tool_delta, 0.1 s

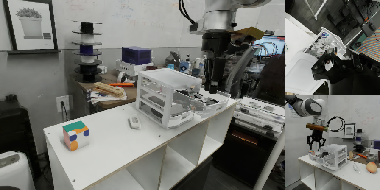R 227 176 487, 5 97 -22, -15 -21 -97, 55. Camera 365, 3 40 92, 100 -9 0

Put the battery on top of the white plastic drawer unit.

R500500500500500500498
